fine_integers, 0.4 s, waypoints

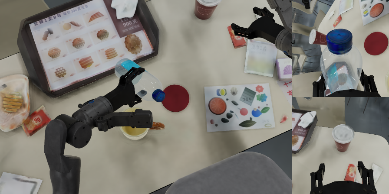R 464 -330 215, 78 21 -58, 27 -96 2, 72. L 408 -1 175, 34 -81 -49, -66 17 -73, 65. Camera 131 93 1134, 24 -9 -97, -36 -93 0
46428,-32978,21470,-26773,-3845,-13775,7240,40838,-90,17502,12244,-23305,15416,6501

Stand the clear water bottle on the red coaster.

46428,-32978,21470,-26773,-3845,-13775,7240,38932,-5569,16248,12567,-19843,12113,2478
